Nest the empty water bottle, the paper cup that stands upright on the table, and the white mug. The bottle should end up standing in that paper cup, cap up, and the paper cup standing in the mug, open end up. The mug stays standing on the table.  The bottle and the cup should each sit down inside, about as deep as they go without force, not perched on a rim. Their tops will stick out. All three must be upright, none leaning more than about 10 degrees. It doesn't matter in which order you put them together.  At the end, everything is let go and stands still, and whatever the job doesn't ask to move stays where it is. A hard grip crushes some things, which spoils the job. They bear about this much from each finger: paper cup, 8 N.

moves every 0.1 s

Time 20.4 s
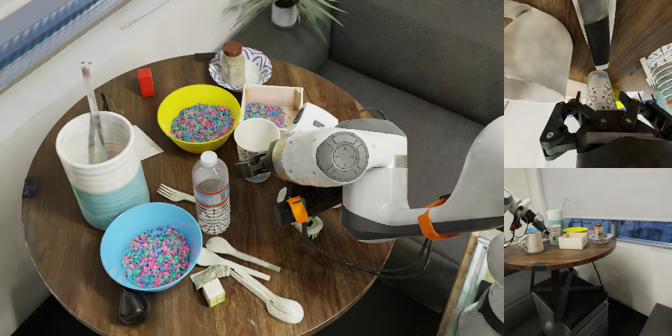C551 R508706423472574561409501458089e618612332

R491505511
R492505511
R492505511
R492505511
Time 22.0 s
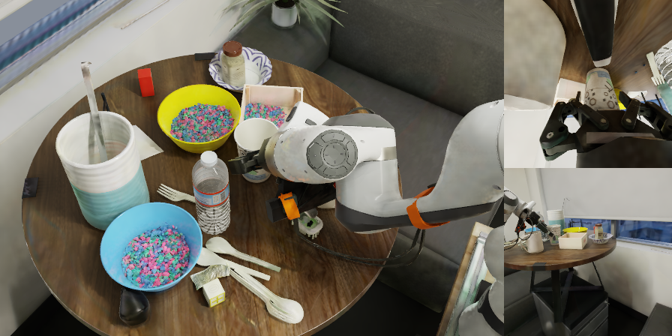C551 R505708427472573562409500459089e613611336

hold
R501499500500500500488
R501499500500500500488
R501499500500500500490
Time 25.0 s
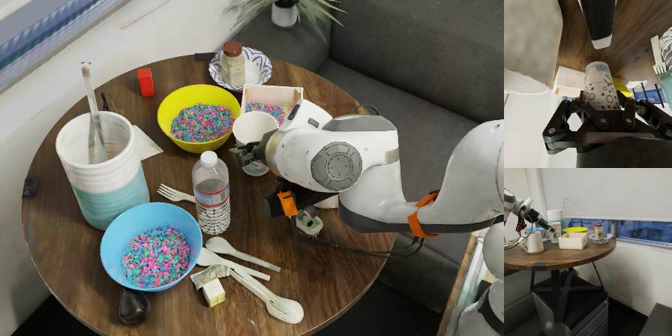C551 R504701429469565570409500459077e611615328

hold
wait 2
R501492500
R501484499
R503472499500501500500
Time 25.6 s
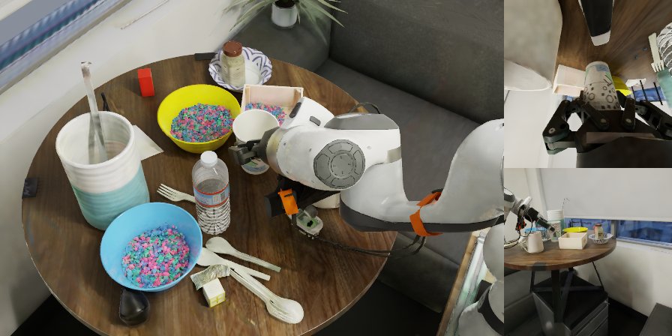C551 R504699429468564570409499459077e613615327

R504465499
R506458499500503498500
R505454498500503498500
R510454495499503497500
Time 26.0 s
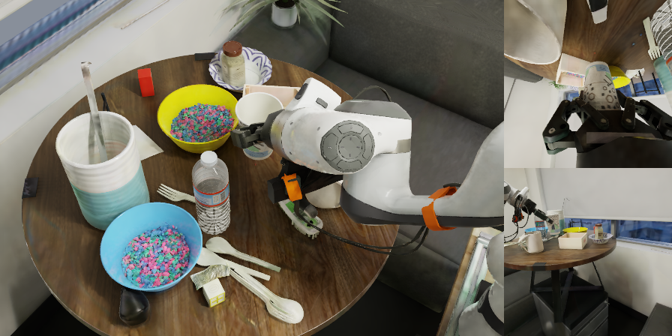C551 R505687429468563571408498461077e621614327

R515455492499503497500
R525464487499503497500
R533471483499503497500
R541483480499503497500
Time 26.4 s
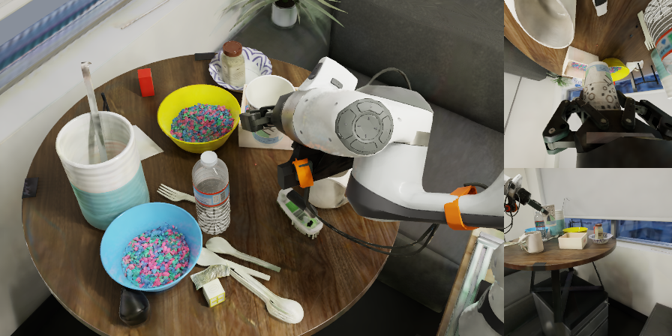C551 R509676426470563572407498463077e630615324

R548493478499504497500
R551500478499504497500
R550503479499503497500
R540504484499502498500
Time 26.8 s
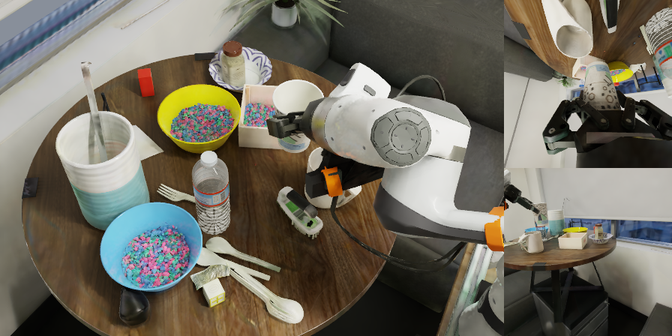C551 R521673420473563572406498466077e643621318

R535504486499502498500
R531505489499502497500
R527505490499502497500
R524504491498502497500
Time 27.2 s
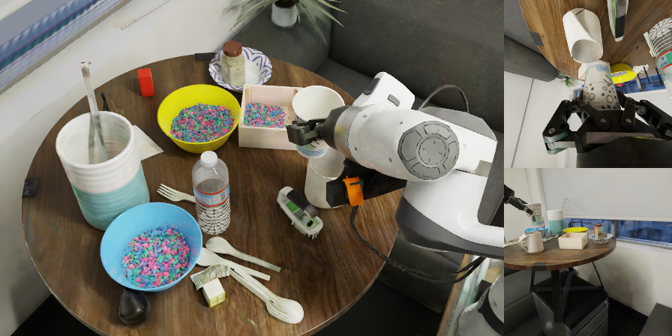C551 R530673416474562574405498468077e652626314

R518504493498501497500
R516504494498501497500
R514504494498500497500
R514505494498501497500
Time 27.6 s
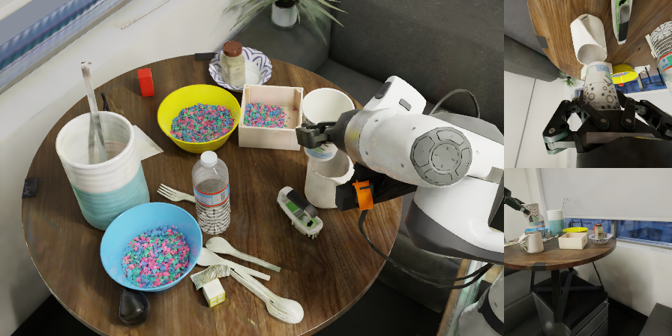C551 R533673415474562574405498469077e655629312

R514505494498501497500
R514504494498501497500
R512504495498500497500
R509504496497500497500
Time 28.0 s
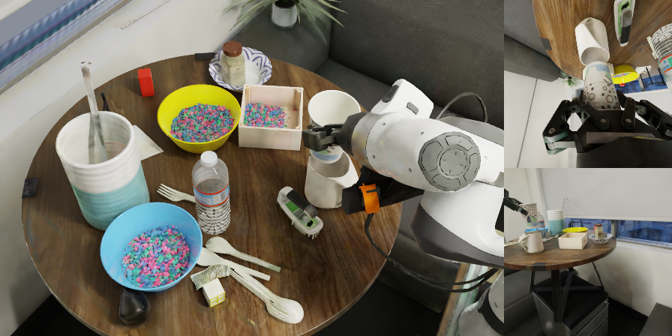C551 R536674414475562574405498469077e658631312

R507504497497500497500
R505504497497500497500
R505504498497500497500
R504505498497500497500
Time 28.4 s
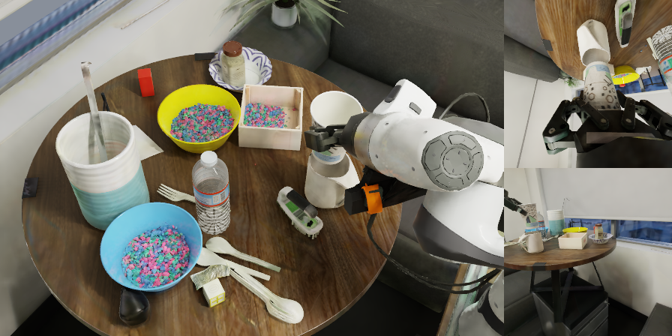C551 R537674414475562574405498469077e659632311

R503503498498500497500
R502502499
R500500499
hold
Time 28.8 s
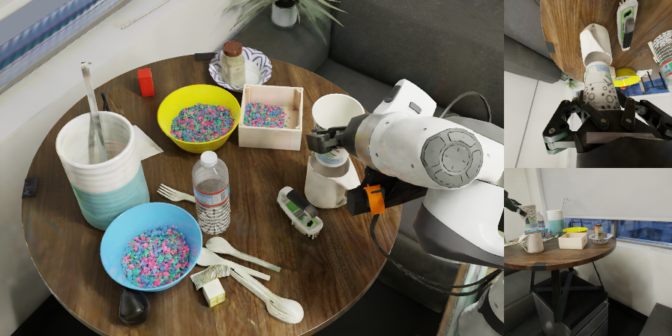C551 R538675413476564573405500469077e659632312

R499498499
R499498500
R499498500
hold
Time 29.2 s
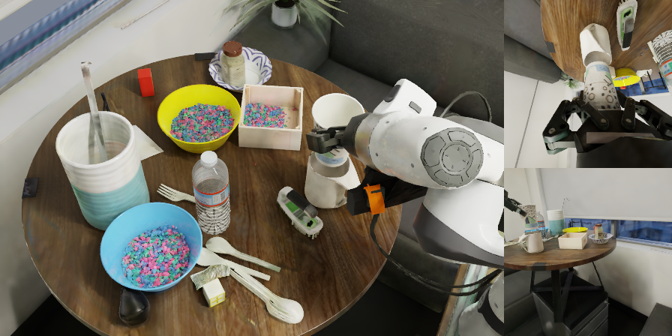C551 R538675413476564573405500469077e659632312

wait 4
R499507499
R499513498
R499518498
R499523499
R499528500
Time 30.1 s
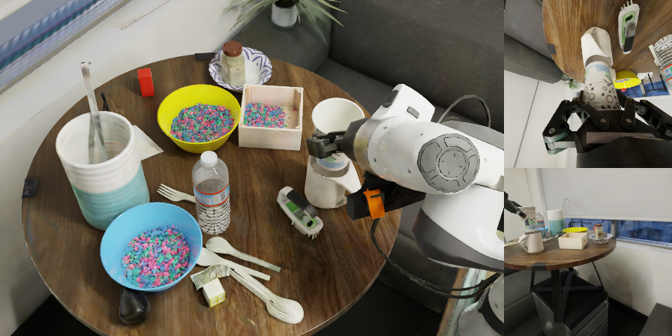C551 R538677413478565573405502469077e659632311

R498531501499500503500
R497532501498500504500
R497530502498500505500
R497526502498501505500
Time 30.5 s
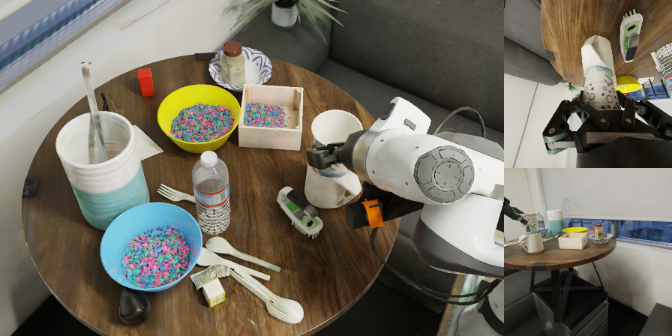C551 R539685413477566572405501468077e658632311

R497522502498501504500
R497518502499501504500
R496516502500501504500
R496516502500501503500
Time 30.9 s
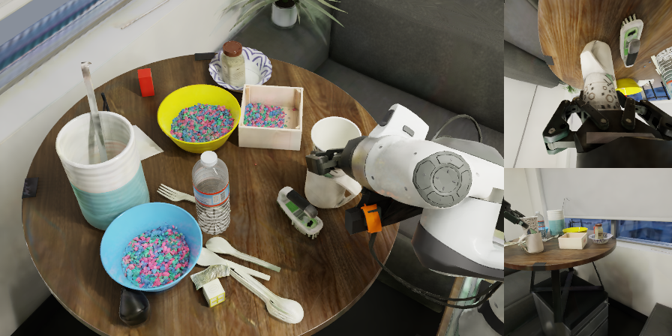C551 R539688413477567571405500469077e658631312

R497516502500501503500e494495502
R497516503500501503500e493495502
R497514503500501503500
R497511503
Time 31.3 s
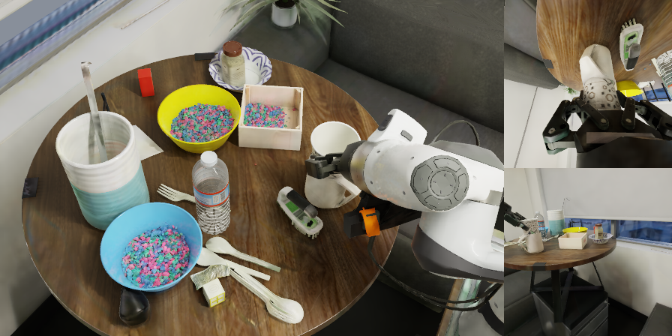C551 R539692412477568570405499469077e657630312

R497508503
R497506503502500503500
R497506503502500503500
R498505503
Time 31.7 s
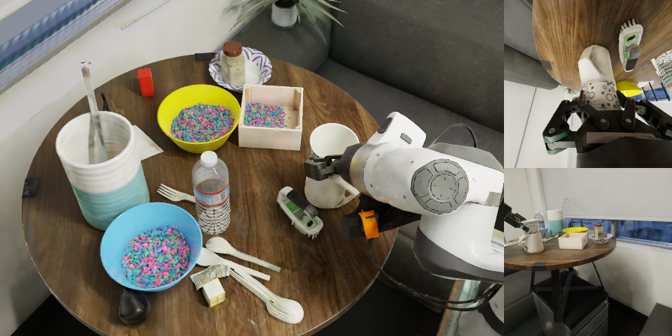C551 R538693413475567570405498469077e657630312

R499503503
R499501503
R500499502
hold
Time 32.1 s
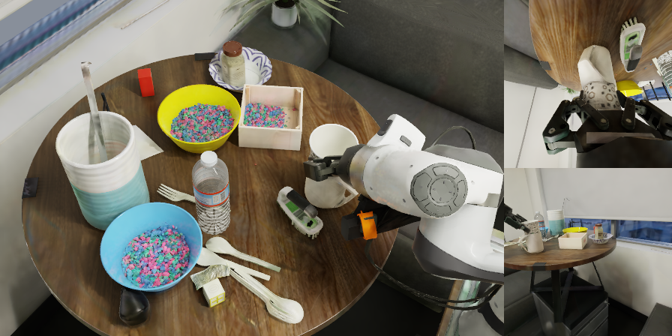C551 R538694413475566571405497469077e656630312

hold
hold
R500499500500500500512
R500499500500500500512
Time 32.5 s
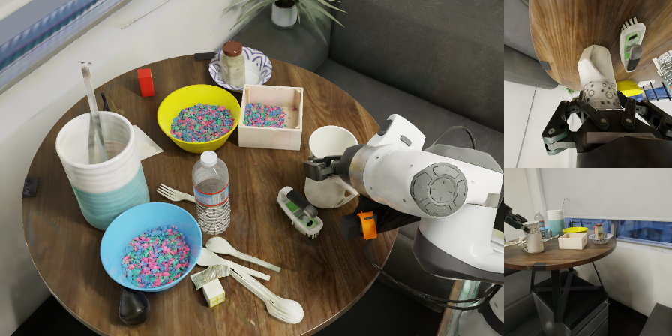C551 R538694413475566571405497469083e656630312

R500499500500500500510
hold
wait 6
R503492493
R505485485
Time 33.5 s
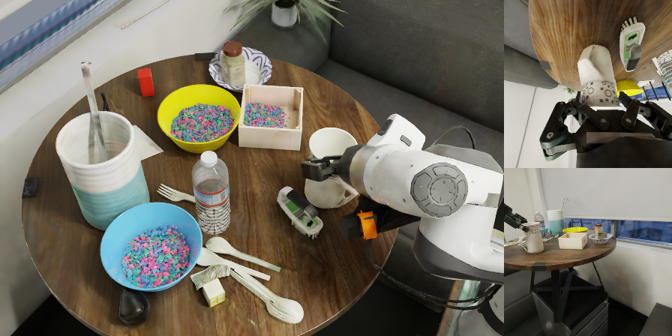C551 R538693413475566571405497469089e657630312

R508476477
R511470471
R501463467497498499500
R490460465495496498500
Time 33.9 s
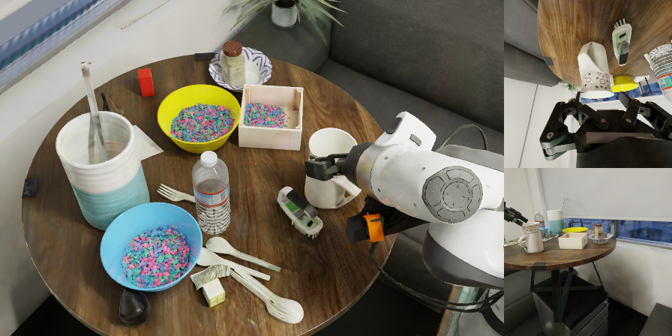C551 R538684407474564572405497469089e663633313

R475470469493494496500
R465483474492493494500
R458496478490493493500
R453504479489493492500
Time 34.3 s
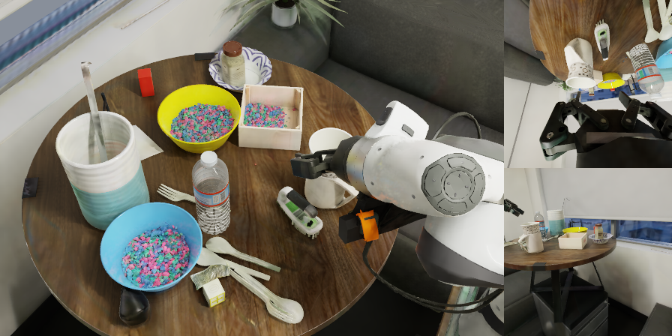C551 R529675400470566569407497463089e661629316

R450505479489493492500
R450504480490493492500
R449502480490492492500
R449501479490492492500
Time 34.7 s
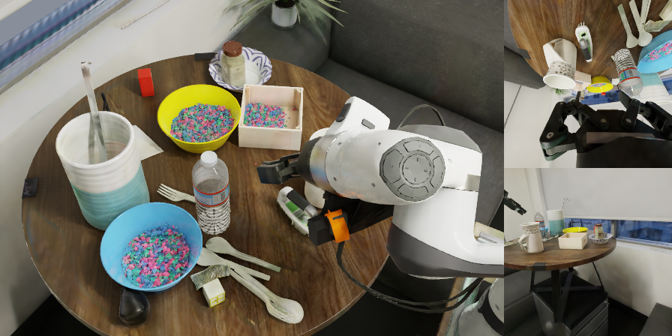C551 R515675396469571563410498457089e651620323

R450501479491492492500
R453501479491492492500
R457501480492493493500
R464501481492494493500
